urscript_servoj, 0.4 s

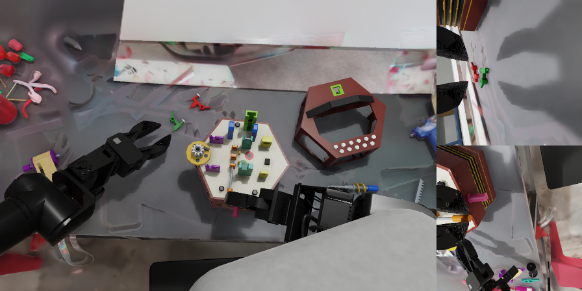R joints -42 -54 87 -132 57 8 44, 283 23 148, 28 59 -76, 14 76 64, 11. L joints -38 58 -81 -87 -131 5 3, 476 179 52, 58 -57 -58, 74 66 9, 31. Camera 151 56 914, 31 -2 -95, -5 -100 0
servoj([-0.7281, -0.9450, 1.5171, -2.3081, 0.9909, 0.1409, 0.7596]) # right
rq_move(224) # right
servoj([-0.6636, 1.0083, -1.4167, -1.5133, -2.2922, 0.0941, 0.0607]) # left
rq_move(170) # left

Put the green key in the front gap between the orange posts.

servoj([-0.7309, -0.9445, 1.5128, -2.3069, 0.9914, 0.1447, 0.7592]) # right
rq_move(255) # right
rq_move(173) # left
